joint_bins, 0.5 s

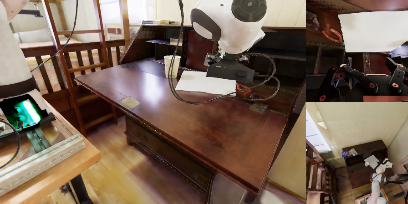R joints -14 51 -43 -90 98 108 -119, 627 -440 99, 74 29 -61, -36 93 1, 88. Camera -34 -640 281, 65 59 -48, 67 -74 -1

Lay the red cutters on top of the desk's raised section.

115 147 124 166 121 133 156 254
